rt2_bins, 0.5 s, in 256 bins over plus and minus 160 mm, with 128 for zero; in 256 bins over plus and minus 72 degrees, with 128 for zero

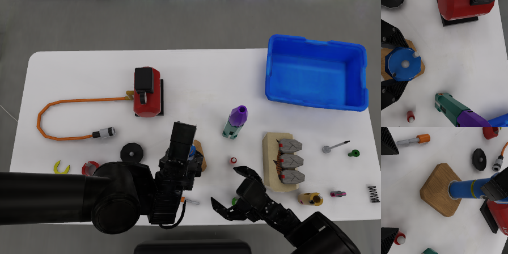R 354 -86 41, 45 55 -71, 77 -63 0, 104. L 425 16 142, 47 -12 -87, -24 -97 0, 46. Camera 302 -1 849, 27 1 -96, 0 -100 -1

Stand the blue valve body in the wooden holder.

0 128 128 128 128 128 128 0 129 128 122 128 128 128 169
